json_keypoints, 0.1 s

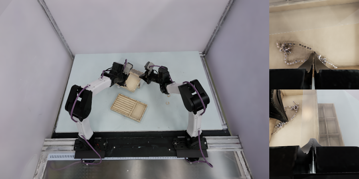R 437 -16 121, 50 85 -18, 86 -50 3, 0. L 414 101 88, 55 -34 -76, -57 -82 -5, 0. Camera -177 4 972, 51 2 -86, -1 -100 -3
{"right": {"points": [377.3, -117.4, 142.3, 428.6, -10.6, 120.9, 445.9, -20.7, 121.5]}, "left": {"points": [348.5, 142.4, 180.0, 408.5, 93.0, 88.0, 420.0, 109.4, 88.9]}}

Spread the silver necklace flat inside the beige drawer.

{"right": {"points": [375.5, -117.4, 136.3, 425.1, -10.2, 112.9, 442.5, -20.1, 113.2]}, "left": {"points": [343.7, 133.0, 178.4, 400.6, 77.6, 87.8, 412.6, 93.6, 87.8]}}
